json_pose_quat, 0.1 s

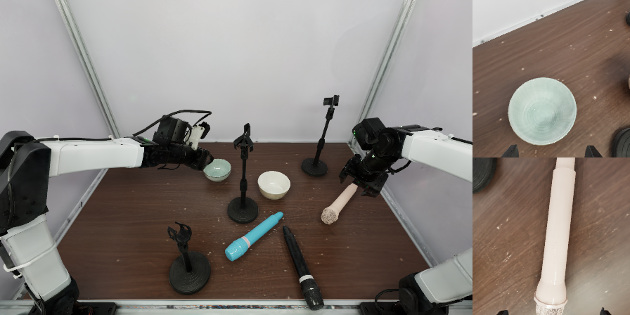R 312 -359 140, 32 -4 -95, -61 -77 -18, 63. L 423 111 168, 64 -48 -59, -58 -81 2, 49. Camera -172 6 645, 78 0 -63, 0 -100 0
{"right": {"position": [0.312, -0.359, 0.140], "rotation": [0.039, -0.927, 0.336, -0.160], "gripper": 0.063}, "left": {"position": [0.423, 0.111, 0.168], "rotation": [0.149, 0.851, -0.269, 0.425], "gripper": 0.049}}

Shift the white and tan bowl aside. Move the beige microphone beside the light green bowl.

{"right": {"position": [0.314, -0.358, 0.136], "rotation": [0.035, -0.927, 0.355, -0.115]}, "left": {"position": [0.441, 0.066, 0.174], "rotation": [0.192, 0.833, -0.298, 0.424], "gripper": 0.048}}
